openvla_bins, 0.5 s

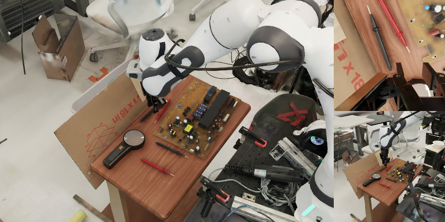R -51 -15 1381, -2 63 78, 56 65 -51, 34. Camera 1165, 0 -63 -78

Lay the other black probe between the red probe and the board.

121 126 146 129 110 105 97
